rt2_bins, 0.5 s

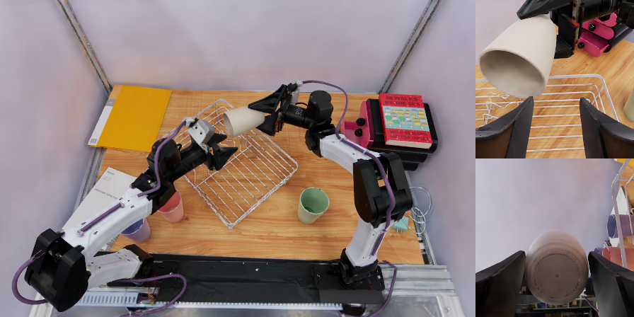R 405 -22 283, 36 93 -2, -3 -1 -100, 66. L 300 49 286, 61 -79 -1, -79 -61 1, 45. Camera -167 9 974, 52 2 -86, 1 -100 -1

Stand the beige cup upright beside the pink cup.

0 105 159 129 128 128 148 178 122 132 129 131 131 114 116
